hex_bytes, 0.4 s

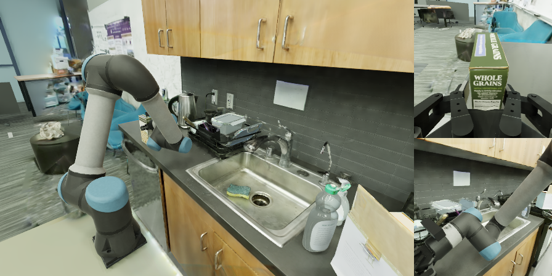R -361 449 1170, -62 38 68, 73 -1 68, 45. Camera 695, 0 41 91, 100 0 0

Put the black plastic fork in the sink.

86F8035C97FD8068054AA
